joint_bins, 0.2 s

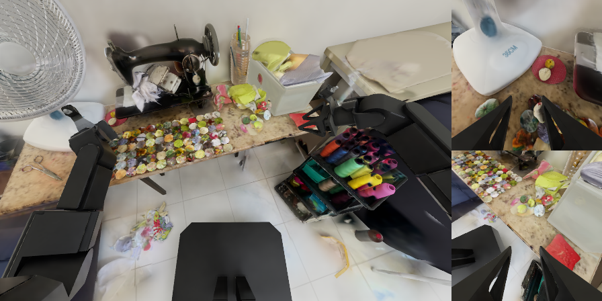R joints -24 46 24 -86 -54 47 48, 555 -241 100, 36 64 -69, 87 -49 0, 48. L joints 6 -28 -1 92 22 41 -46, 553 485 51, 62 51 -59, 64 -77 2, 50. Torso joints 66. Base. Camera 217 24 500, 50 0 -87, 0 -100 0

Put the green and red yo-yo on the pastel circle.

128 128 128 128 128 128 128 125 128 135 127 130 110 155 116 136 128 128 128 128
